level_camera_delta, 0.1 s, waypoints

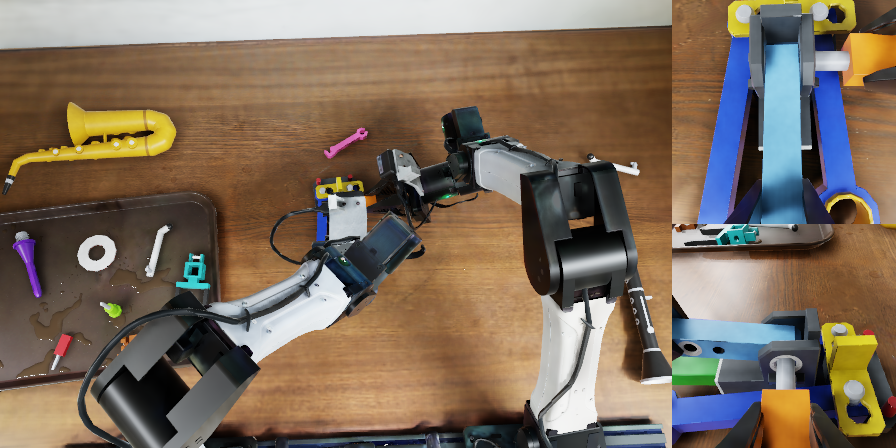R 58 840 363, -92 39 -10, -10 3 99, 22. L 14 832 286, -6 81 58, 99 0 11, 17. Camera 890, 0 93 36, 100 0 0

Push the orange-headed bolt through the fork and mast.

R522501506501503499488 L494501501500498501485
